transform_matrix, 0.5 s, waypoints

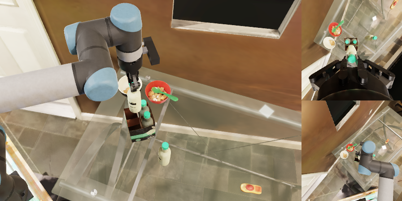R 550 -122 345, 0 1 -100, -45 -89 0, 23. Camera 229 -559 1083, 37 40 -84, 73 -68 0
matrix: 0.895 -0.446 -0.003 0.550 -0.446 -0.895 0.005 -0.122 -0.005 -0.003 -1.000 0.345; gripper: 0.023

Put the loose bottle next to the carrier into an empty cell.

matrix: 0.895 -0.446 -0.001 0.548 -0.446 -0.895 0.002 -0.090 -0.002 -0.002 -1.000 0.342; gripper: 0.000
